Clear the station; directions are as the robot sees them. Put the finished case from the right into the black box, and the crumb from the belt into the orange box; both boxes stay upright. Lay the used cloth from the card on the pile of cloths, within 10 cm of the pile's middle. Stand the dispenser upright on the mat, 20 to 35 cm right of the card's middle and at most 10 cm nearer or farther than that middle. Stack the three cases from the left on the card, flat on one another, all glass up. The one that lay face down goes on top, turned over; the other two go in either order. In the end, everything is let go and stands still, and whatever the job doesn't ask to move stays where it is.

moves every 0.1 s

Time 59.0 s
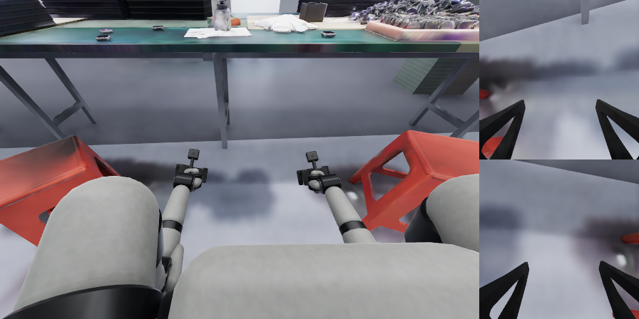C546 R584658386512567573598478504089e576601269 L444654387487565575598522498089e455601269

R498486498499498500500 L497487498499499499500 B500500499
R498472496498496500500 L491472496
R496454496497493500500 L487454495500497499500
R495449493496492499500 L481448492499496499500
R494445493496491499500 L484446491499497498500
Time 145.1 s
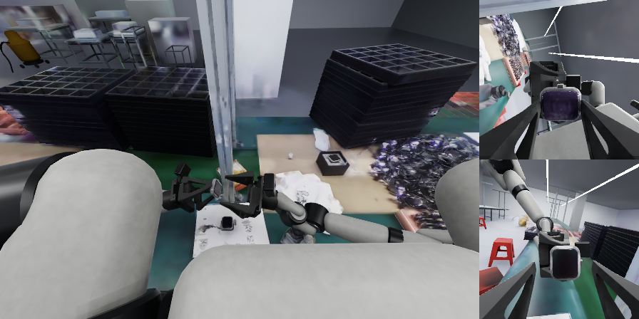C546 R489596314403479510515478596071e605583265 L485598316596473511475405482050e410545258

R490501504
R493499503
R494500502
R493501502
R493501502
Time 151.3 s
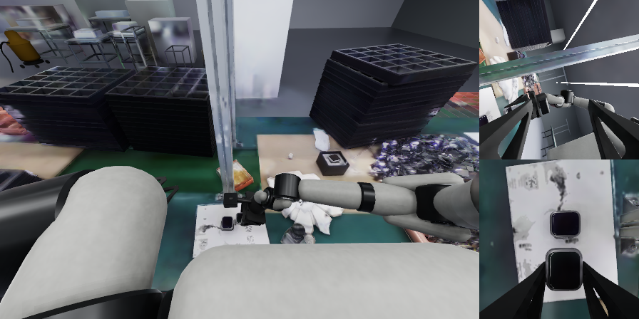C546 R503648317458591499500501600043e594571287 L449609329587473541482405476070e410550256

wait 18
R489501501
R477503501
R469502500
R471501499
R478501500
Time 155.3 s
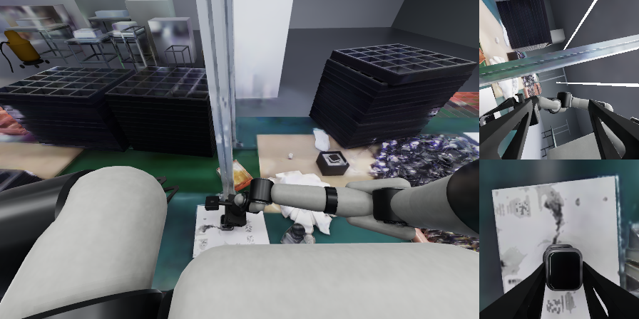C546 R488655319459591499499501600043e581579291 L449609329587473541482405476070e410550256

hold
hold
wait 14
R500499500500500500518
R500499500500500500518
R501499500500500500517
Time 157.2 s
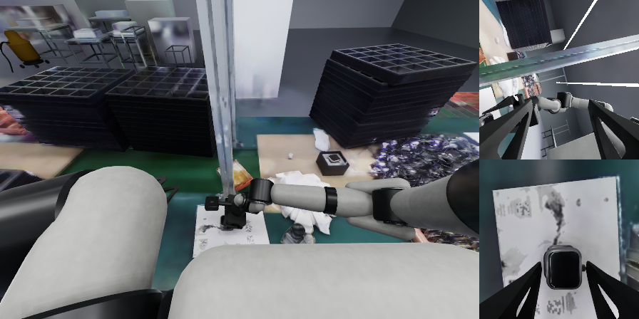C546 R488655319459591499499501600058e581579291 L449609329587473541482405476070e410550256

hold
hold
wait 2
R500491500
R500483500
R500474500
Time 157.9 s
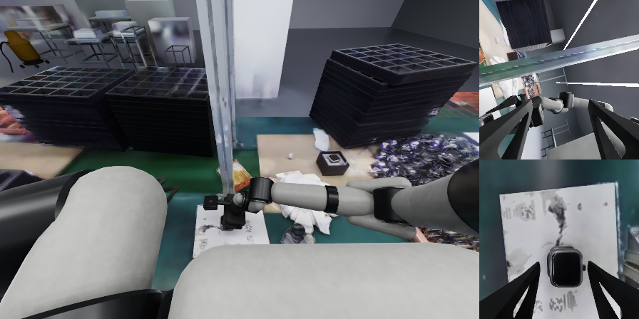C546 R487652318458591498498501600060e582578291 L449609329587473541482405476070e410550256

R502470502
R506467504
R509464506
R517468505
R523471504
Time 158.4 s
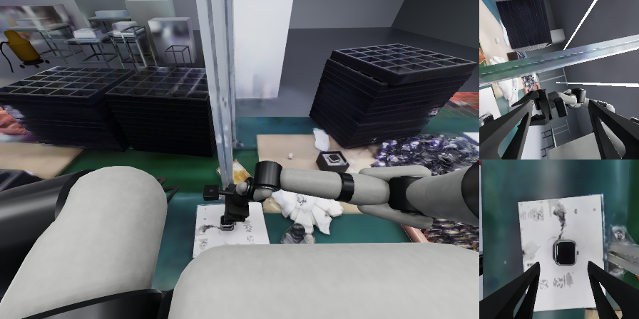C546 R491637317458591498497501600060e587571292 L449609329587473541482405476070e410550256

R529474504
R529474505
R528473504
R528473503
R526476504
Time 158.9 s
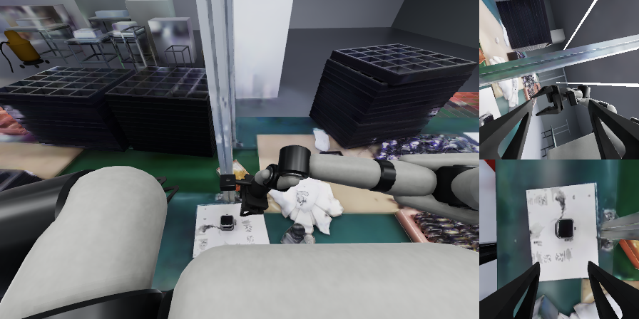C546 R503625317458591498498502600060e598561290 L449609329587473541482405476070e410550256

R523478504
R512486503
R505493503
R501496502
R500496502
R500496502
R500497502
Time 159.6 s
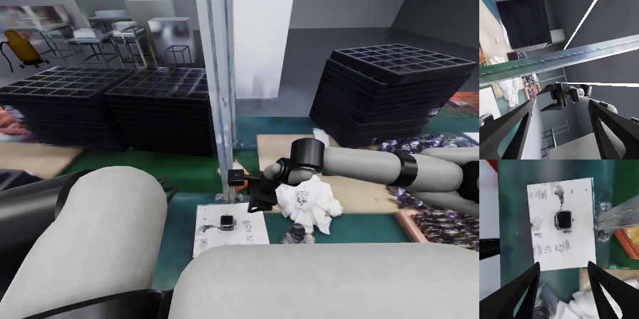C546 R508621318459591498499501600060e602556288 L449609329587473541482405476070e410550256

R500497502
R500498501
R500498501
hold
hold
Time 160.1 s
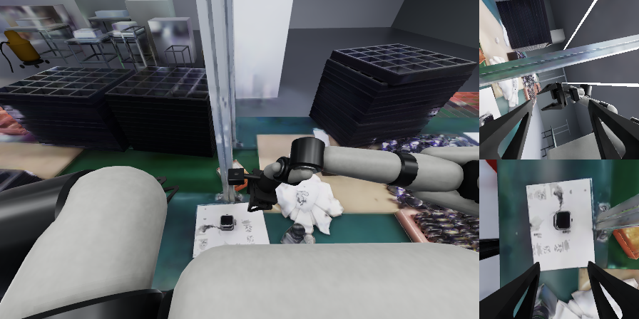C546 R508621318459591498499501600060e602556288 L449609329587473541482405476070e410550256

hold
hold
hold
hold
hold
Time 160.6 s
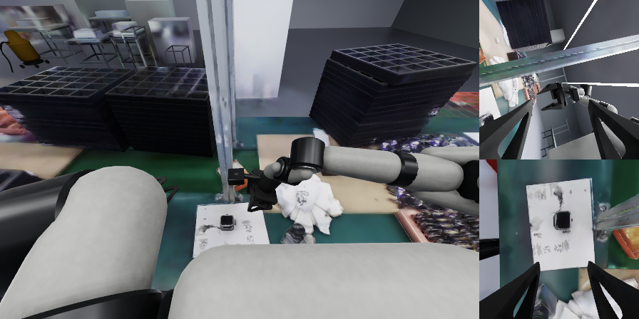C546 R508621318459591498499501600060e602556288 L449609329587473541482405476070e410550256

hold
hold
hold
hold
hold
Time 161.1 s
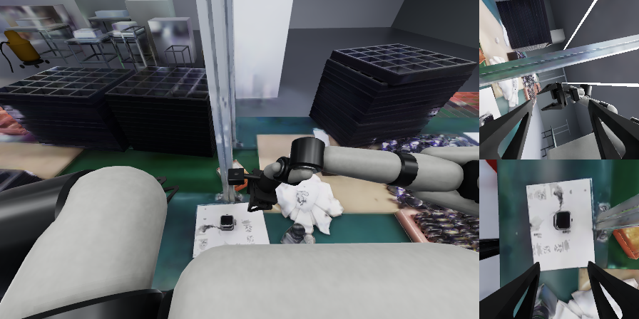C546 R508621318459591498499501600060e602556288 L449609329587473541482405476070e410550256

done
